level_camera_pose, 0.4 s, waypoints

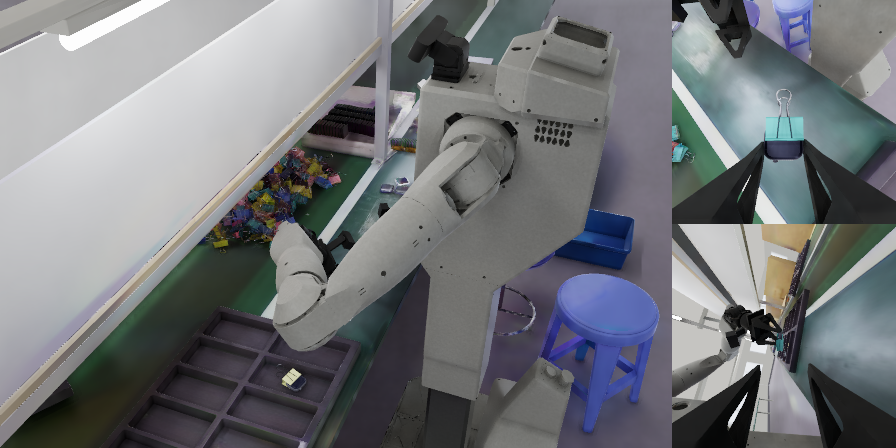R 118 1187 1645, -81 3 -58, -13 97 23, 56. L -5 1184 1502, 47 80 37, 36 21 -91, 45. Camera 1304, 0 56 83, 100 0 0
R529797661419503442487597523056 L499796625547580537536521409045

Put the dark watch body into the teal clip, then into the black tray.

R530796661419503442487597522056 L484804590552585500493505400000
